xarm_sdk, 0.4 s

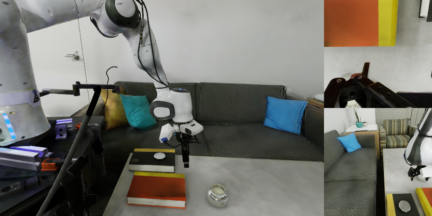R 567 136 111, 11 -3 -99, 21 98 -1, 89. Camera 383 -563 617, 9 94 -32, 100 -10 0
arm.set_servo_cartesian([566.8, 136.0, 111.1, -179.7, 6.3, 167.9])
arm.set_gripper_position(850)

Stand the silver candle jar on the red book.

arm.set_servo_cartesian([608.5, 81.7, 119.7, -179.9, 4.8, 169.9])
